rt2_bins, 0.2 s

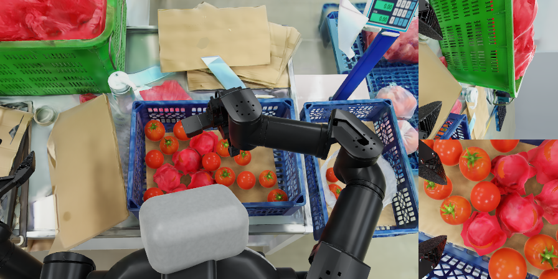R 448 -93 325, -2 -1 -100, 93 36 -2, 80. L 377 455 509, 90 -34 -26, -35 -94 1, 92. Camera 12 -26 1397, 38 -1 -92, -2 -100 1

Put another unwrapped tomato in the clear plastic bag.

0 128 128 115 128 128 128 34 128 128 128 128 128 128 0
